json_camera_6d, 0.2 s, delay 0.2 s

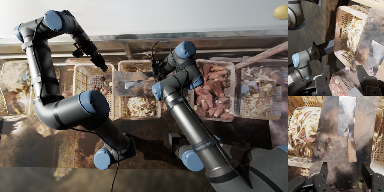R 82 -132 713, -30 18 94, -19 -97 13, 56. L -249 -174 677, 48 73 49, -10 -51 86, 46. Camera 1171, -3 -12 -99
{"right": {"position": [0.082, -0.132, 0.713], "rotation": [-0.934, 0.136, -0.330, -0.187, -0.974, 0.128], "gripper": 0.056}, "left": {"position": [-0.249, -0.174, 0.677], "rotation": [-0.871, 0.463, 0.168, -0.103, -0.506, 0.857], "gripper": 0.046}}

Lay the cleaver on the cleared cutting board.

{"done": true}
